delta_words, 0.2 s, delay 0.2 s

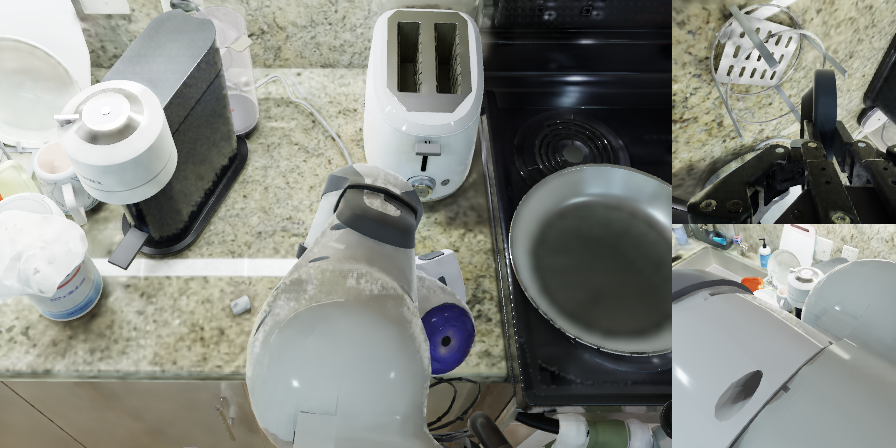R 18 890 446, -24 77 59, -84 -47 27, 16. Camera 1047, 0 87 50, 100 0 0

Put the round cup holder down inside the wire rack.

R right 2 down 44 away 6 tipright 2 close 16
